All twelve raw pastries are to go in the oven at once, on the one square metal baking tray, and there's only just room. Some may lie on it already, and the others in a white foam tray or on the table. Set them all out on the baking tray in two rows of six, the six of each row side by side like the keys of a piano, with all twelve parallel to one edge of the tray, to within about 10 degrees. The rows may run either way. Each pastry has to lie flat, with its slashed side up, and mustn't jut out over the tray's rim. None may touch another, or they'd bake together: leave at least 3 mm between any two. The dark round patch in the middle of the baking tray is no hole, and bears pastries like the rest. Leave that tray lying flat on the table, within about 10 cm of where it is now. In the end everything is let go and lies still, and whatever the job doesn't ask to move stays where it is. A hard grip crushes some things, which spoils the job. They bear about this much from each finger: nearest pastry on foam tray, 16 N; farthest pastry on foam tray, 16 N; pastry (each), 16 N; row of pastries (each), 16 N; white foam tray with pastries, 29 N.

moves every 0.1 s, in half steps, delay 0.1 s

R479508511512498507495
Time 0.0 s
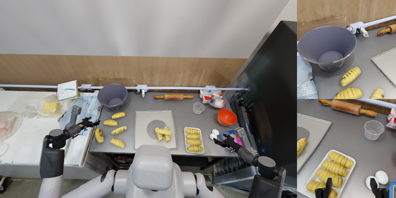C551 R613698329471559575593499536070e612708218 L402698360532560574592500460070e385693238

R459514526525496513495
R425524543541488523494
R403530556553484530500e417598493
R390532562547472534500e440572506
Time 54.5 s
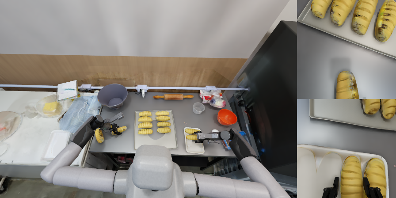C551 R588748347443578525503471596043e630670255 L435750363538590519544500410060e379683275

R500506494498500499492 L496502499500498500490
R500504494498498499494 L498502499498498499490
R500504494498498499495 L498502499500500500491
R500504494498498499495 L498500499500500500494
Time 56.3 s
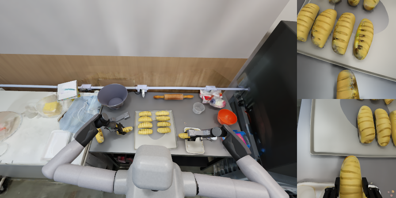C551 R567737346444580523503474596040e631674257 L452740357540591514533500406044e380681281

R368492501503494503500 L636492460500530500500
R372492501505492504500 L635496457500530500500
R374488501505492504500 L631496460500530500500
R397486501503494503500e470608583 L603498467500524500500
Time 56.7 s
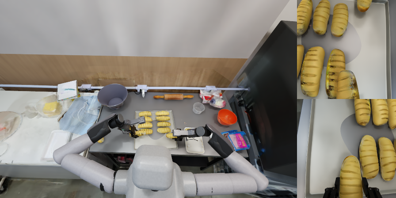C551 R543738347444580522501474596040e632691270 L478738349542591505514499401044e385681296

R417486500504494506500e469578568 L577498477503518499500
R455490501502496505500 L538498490503508499500
R483494500 L514498497
R498492506 L504498501
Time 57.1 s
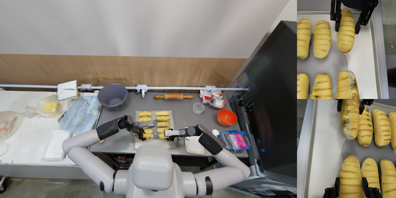C551 R530737346442579521498473596040e627705282 L491738345542591502504500400044e391681307

R499494504 L504496501
R499494504 L504498501
R499494504 L504498501
R499496502 L504498501
hold
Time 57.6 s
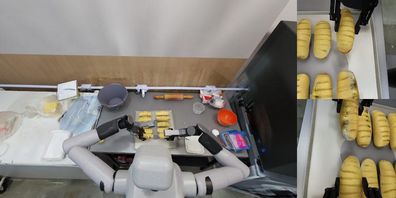C551 R530736347442579521498473596040e627705282 L491738345542591502504500400044e391681307

hold
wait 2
R499522502 L499522502
R499546502 L499544502
R501558496 L497554497
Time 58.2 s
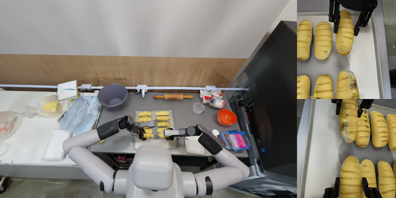C551 R530738348442578523498471596040e627705282 L492740346543590503504501400044e391681307

R504554495 L498550495
R503538499 L497536501
R503526503 L497524503
R501514504500498500514 L499512504499500502514
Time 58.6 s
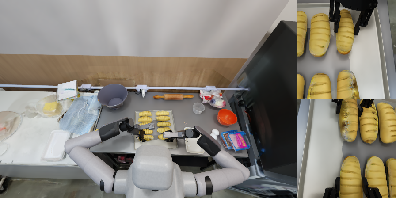C551 R530746348442579522498472596040e627707280 L491748346543590502504500400044e391684307

R500508500500498500506 L498506499499500502506e501486503
R499506497 L497504501e500486500
R501506498 L496502505
R501484498 L492476504500496500500
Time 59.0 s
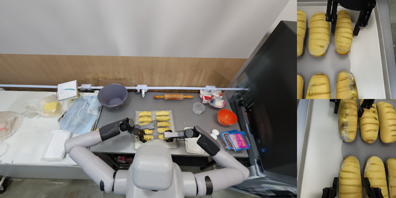C551 R530747348442578522497471596046e627707280 L492749346543590502504500400051e391683307

R503464499 L490450505
R531458507501504498500 L447446511498466495520
R560464511501506496500 L403458514497436490520
R589476517500508494522 L378474515497424490514
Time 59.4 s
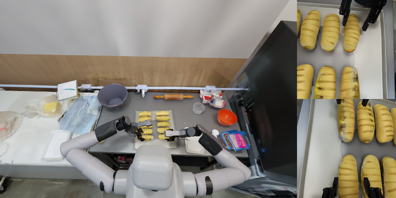C551 R534741348442579522498472596046e628703279 L485741348544589508521498402062e387682300

R602486518498510493522 L376480513496426488500
R609494516497512490514 L371490515497426490500
R611498517498510489500 L365498519496424492500
R611500517497510490500 L366508517496430492500
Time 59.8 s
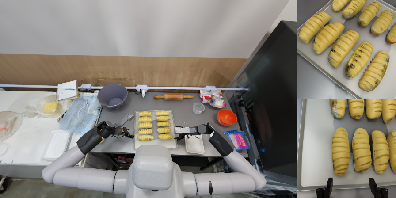C551 R553737352447581525502472596067e632690269 L459737352541586530569492428070e379684273

R610500514498512493500 L364516519496432494500
R612502513497512490500 L362516512498428499500
R612504513497512490500 L362512505503426503500e515462424
R609502516498510493500e493444485 L372508496505428508500e514452437
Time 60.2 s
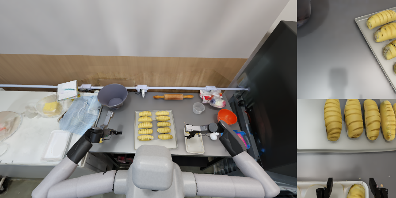C551 R574736355453584527507473596067e632678261 L431738356523585547595490472070e379682255

R608502514496510492500e493450491 L374510484503428516500
R603506510495510490500 L386504480505430517500
R593506508496510492500 L392498482504430518500
R573504509498508495500 L421498484501448515500
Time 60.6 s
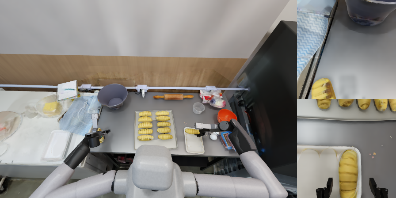C551 R594736358458586529511473596067e631670260 L404738355484583554597501526070e381676247

R559504507497506497500 L453500489499466508500
R528502504e498490506 L476502496499482504500e497492514
R510502502e497486503 L496502499e500490506
R503504497 L501504496
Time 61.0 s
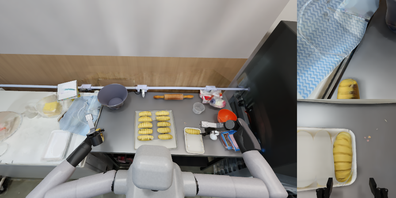C551 R603736359461587530514473595067e631670260 L394738353468581549588507546070e381676251

R503504499 L501504498
hold
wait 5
R476506502494500500500 L499520502
R454512505489500500500 L497540503
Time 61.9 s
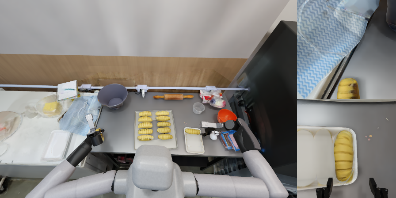C551 R604737359462588529514475596067e631671261 L394739353468581549588507547070e380675251

R427522508485496505500 L498554499
R421532507483496507500 L500554500
R424526521497496514500e484384545 L501540498
R467530514e485332531 L501528496
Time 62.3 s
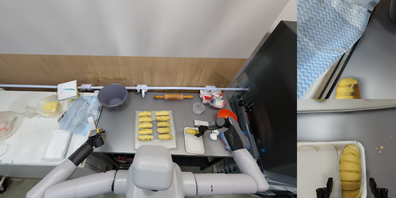C551 R593743359460590518514486598067e632689268 L394747354468581549588507547070e380676253

R488530509e486332522 L501514498498500499495
R498528506e485342518 L501508498498500499495
R501516504503502499495e485350518 L500502500500500500490
R502504505503502499495e483356517 L500502500500500500490
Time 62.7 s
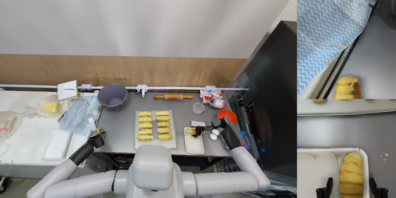C551 R590749360460590517513487598067e632686270 L394750354468582548588507547065e380676254

R502496507504500499490e484364515 L500502500500500500490
R502490507504500499490e484372515 L500502500500500500492
R501490504503500499490e484378515 L502500501500500500494
R503490503503500499490e484388514
